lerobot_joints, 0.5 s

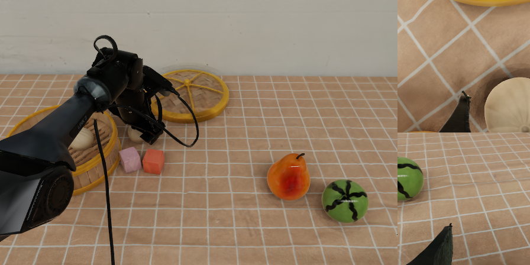R joints -1 2 2 -25 27 23, 169 -346 128, 89 -21 -40, -20 -98 6, 100. L joints -16 152 -146 5 66 24, 583 151 28, 37 0 -93, -62 -74 -25, 74. Camera 18 29 525, 74 -1 -67, -1 -100 1
{"right_j1.pos": -0.7, "right_j2.pos": 1.7, "right_j3.pos": 1.8, "right_j4.pos": -24.8, "right_j5.pos": 26.9, "right_j6.pos": 23.3, "right_grip.pos": 100, "left_j1.pos": -15.6, "left_j2.pos": 152.2, "left_j3.pos": -145.8, "left_j4.pos": 5.5, "left_j5.pos": 66.0, "left_j6.pos": 24.4, "left_grip.pos": 74}

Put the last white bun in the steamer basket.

{"right_j1.pos": -0.7, "right_j2.pos": 1.7, "right_j3.pos": 1.8, "right_j4.pos": -24.8, "right_j5.pos": 26.9, "right_j6.pos": 23.3, "right_grip.pos": 100, "left_j1.pos": -15.6, "left_j2.pos": 152.1, "left_j3.pos": -145.6, "left_j4.pos": 5.5, "left_j5.pos": 65.9, "left_j6.pos": 24.6, "left_grip.pos": 38}
